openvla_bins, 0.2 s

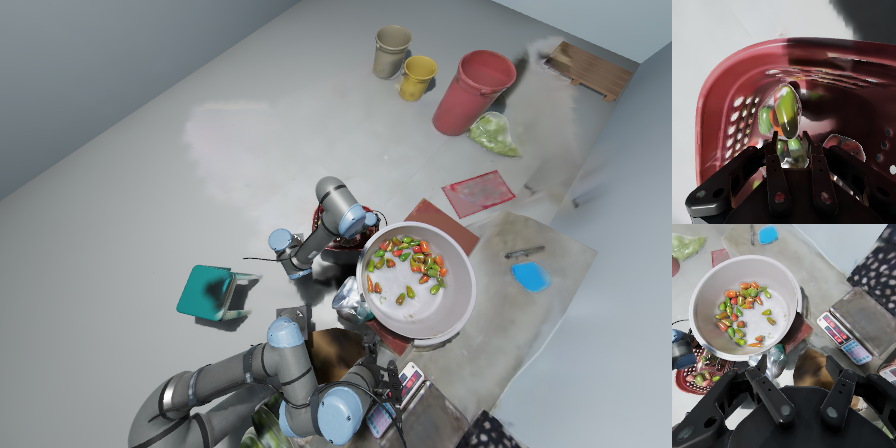R 139 434 627, 45 24 86, 9 95 -30, 88. L 166 -1 1342, -5 8 100, 11 99 -8, 40. Camera 1633, 0 -30 -95

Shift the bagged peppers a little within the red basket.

128 128 128 128 128 128 255 107 133 122 126 132 148 142
